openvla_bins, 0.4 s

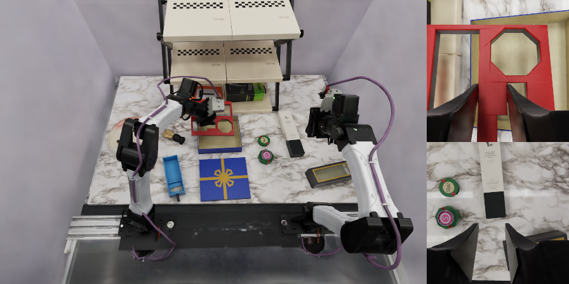R 362 -48 854, -2 -26 97, 100 -3 1, 32. L 0 -101 1017, 78 15 61, 6 95 -32, 35. Camera 929, 0 -51 -86

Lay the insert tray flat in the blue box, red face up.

128 127 127 129 128 127 98 128 129 128 128 128 128 60
